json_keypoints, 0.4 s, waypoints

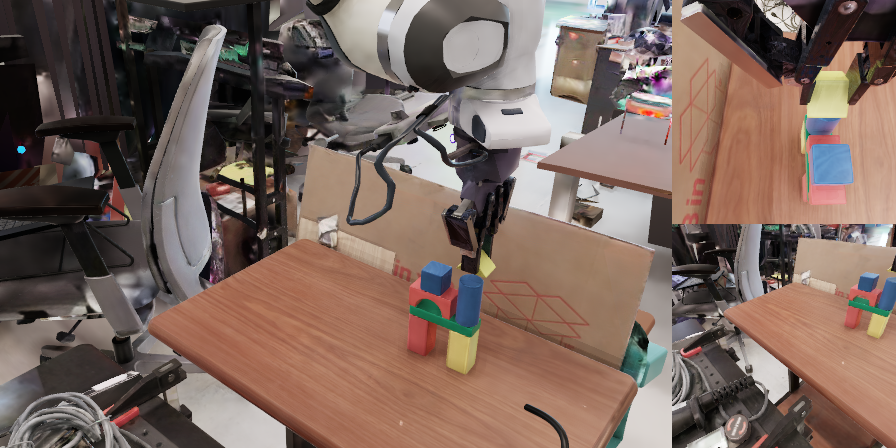R 643 -89 167, 2 -1 -100, -99 -10 -2, 29. Camera 52 -398 546, 66 60 -46, 67 -74 0
{"arm": {"points": [640.1, -88.1, 287.1, 667.5, -86.4, 167.7, 618.4, -91.2, 166.5]}}

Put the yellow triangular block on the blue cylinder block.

{"arm": {"points": [636.9, -86.7, 273.2, 647.5, -87.0, 153.3, 627.6, -89.1, 153.2]}}
